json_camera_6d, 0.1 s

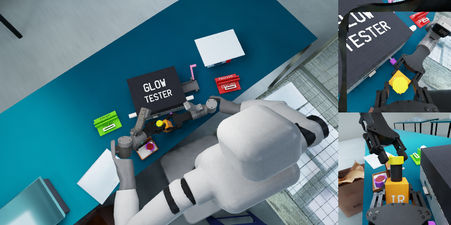R -12 64 1201, -93 37 -4, -36 -86 37, 46. L -50 58 1141, 52 -35 78, 85 28 -45, 52. Camera 1263, 1 -27 -96
{"right": {"position": [-0.012, 0.064, 1.201], "rotation": [-0.106, -0.355, -0.929, -0.360, -0.857, 0.369], "gripper": 0.046}, "left": {"position": [-0.050, 0.058, 1.141], "rotation": [0.063, -0.895, -0.441, 0.850, 0.280, -0.447], "gripper": 0.052}}

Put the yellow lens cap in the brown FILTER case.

{"right": {"position": [-0.012, 0.064, 1.201], "rotation": [-0.107, -0.355, -0.929, -0.360, -0.857, 0.369], "gripper": 0.030}, "left": {"position": [-0.049, 0.056, 1.144], "rotation": [0.060, -0.895, -0.441, 0.851, 0.277, -0.446], "gripper": 0.052}}
